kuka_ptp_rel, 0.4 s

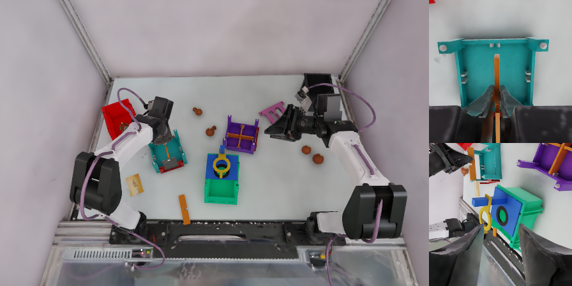R joints 2 77 57 -27 -51 27, 298 -155 221, 41 79 -46, 16 -56 -81, 40. L joints -17 90 61 -35 -18 -32, 339 239 104, 50 17 -85, 33 -94 0, 5. Camera -174 13 968, 50 3 -87, 1 -100 -3

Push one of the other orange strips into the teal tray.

R: PTP_REL {A1 0.02, A2 0.02, A3 -0.26, A4 0.29, A5 0.15, A6 0.18}
R: GRIP(40.2)
L: PTP_REL {A1 0.06, A2 1.24, A3 -2.33, A4 3.72, A5 0.04, A6 0.07}
L: GRIP(0.0)
